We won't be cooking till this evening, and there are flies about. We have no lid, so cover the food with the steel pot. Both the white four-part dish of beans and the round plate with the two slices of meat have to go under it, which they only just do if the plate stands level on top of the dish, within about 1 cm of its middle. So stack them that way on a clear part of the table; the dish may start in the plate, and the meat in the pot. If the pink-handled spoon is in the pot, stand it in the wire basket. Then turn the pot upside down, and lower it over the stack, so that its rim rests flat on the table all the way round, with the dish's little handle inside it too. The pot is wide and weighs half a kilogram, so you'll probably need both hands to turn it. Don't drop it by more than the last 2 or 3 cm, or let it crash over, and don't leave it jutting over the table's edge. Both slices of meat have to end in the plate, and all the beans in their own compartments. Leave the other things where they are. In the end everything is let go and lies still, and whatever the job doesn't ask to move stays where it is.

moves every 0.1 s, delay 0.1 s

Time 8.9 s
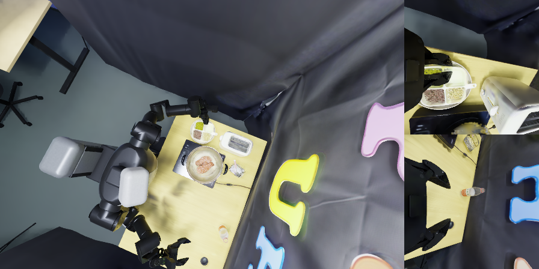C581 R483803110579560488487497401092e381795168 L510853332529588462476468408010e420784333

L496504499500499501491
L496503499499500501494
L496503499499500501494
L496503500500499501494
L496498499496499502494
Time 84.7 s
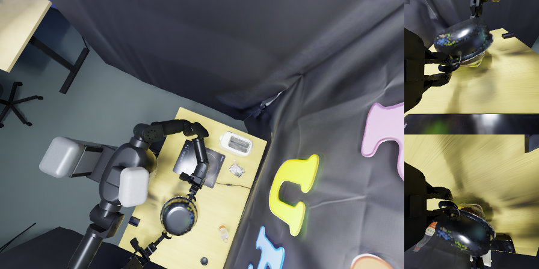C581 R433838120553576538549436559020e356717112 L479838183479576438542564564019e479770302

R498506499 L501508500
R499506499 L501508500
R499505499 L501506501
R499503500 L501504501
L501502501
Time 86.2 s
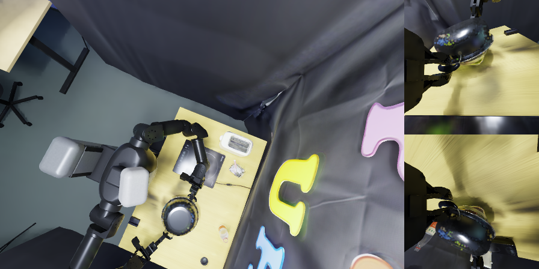C581 R435843118560573534544435563020e356721112 L481843181485573433547565560019e477772302

R495523502 L497522502
R498515499 L499515501
R499512498 L500512500
R499511498 L500511499
R498511498 L499510500
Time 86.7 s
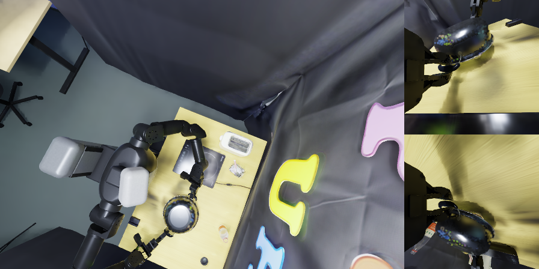C581 R435851119560573534543435563020e357728112 L481851181486573433548565560019e475774302

R498509498 L499508500
R498508499 L499507500
R499507498 L499506500
R499505498 L499505500
R498505498 L499505499
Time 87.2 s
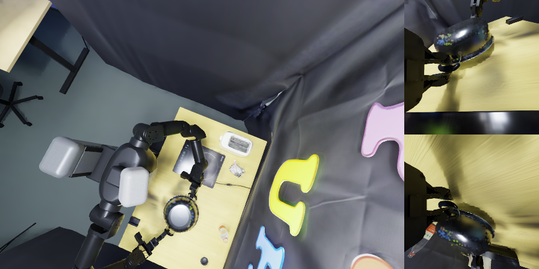C581 R435854119560573534543435563020e357731112 L481855182486573433548564560019e475775301

R499506498 L499505499
R499505498 L499505500
R499503498 L499503500
R499501498
R499501498
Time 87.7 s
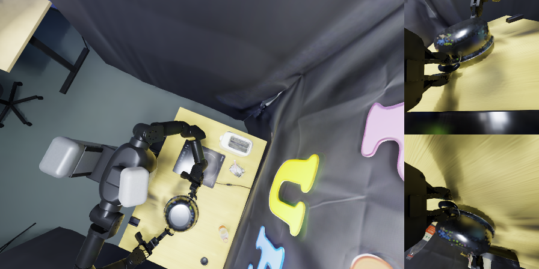C581 R434856119560573534543435563020e357733112 L480856181486573433547565560019e474775300

R499501498
R499501498
R499500498
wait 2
R499500499499501500514 L500499500500500500514
R499499499
R500498500500500500507 L499498500500500500507
R504496504 L497496498
R504497503 L497497498
R504497503 L496496498
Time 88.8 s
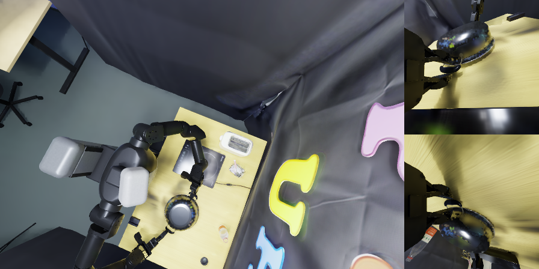C581 R433856118559574532545437563029e357731112 L482857182487573433548564561028e475775301

R503495502 L497494499
R501494501 L497493501
R498491500 L498490504
R495490498 L499488506
R488486496500500500505 L500482511500501501505
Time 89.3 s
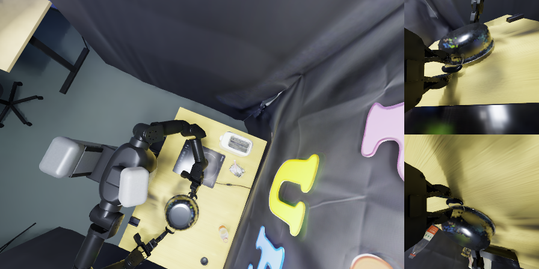C581 R432853117560573533544436563029e357727112 L482854184487573433547564561028e475773304

R484481495501500500505 L501477516500501501505
R478471491500500501511 L504467521499501500512
R475464489500500500509 L504462528500500500510
R478463490500500500511 L504461524500500500511
R481468494500500501507 L503464519499501500507
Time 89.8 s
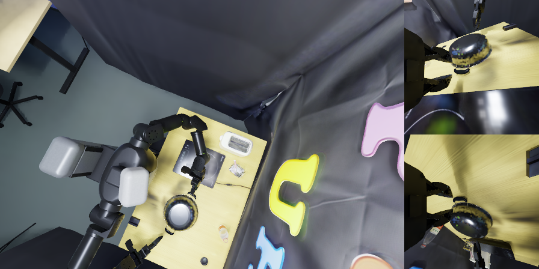C581 R422837111560573533544436563040e355714113 L484838195487573433547564561041e477768314

R491482499 L500479509
R497495501 L499493503
R501500504 L496500500
R502500503 L496500501
R502500502 L496500501
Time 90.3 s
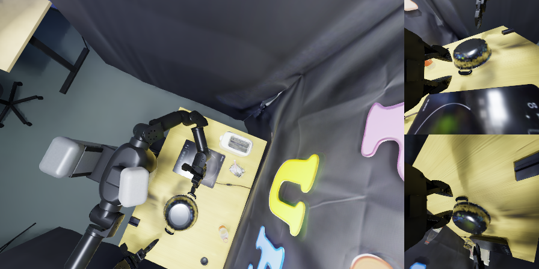C581 R419833110559574533544436563043e355706114 L485833197486573433547564560044e477764319

R502500502 L495501501
R502500501 L497501500
L498501500
hold
hold
hold
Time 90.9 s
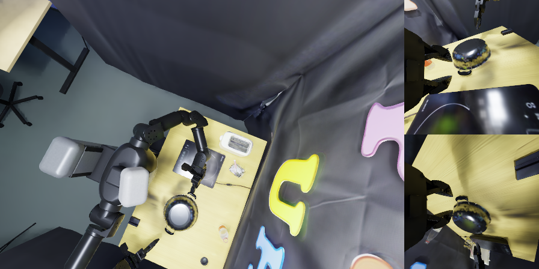C581 R420833111560573533544436563043e355707114 L485833197486573433547564560044e477764319

hold
hold
hold
hold
hold
